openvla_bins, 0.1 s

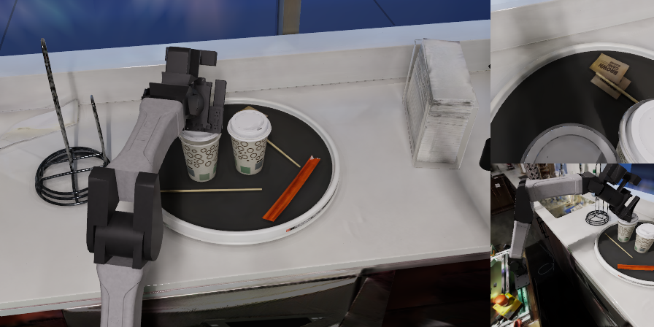R -97 -75 1274, 12 -8 99, 99 11 -12, 70. Camera 965, 0 -74 -67

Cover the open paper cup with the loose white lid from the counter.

128 128 128 128 128 128 221
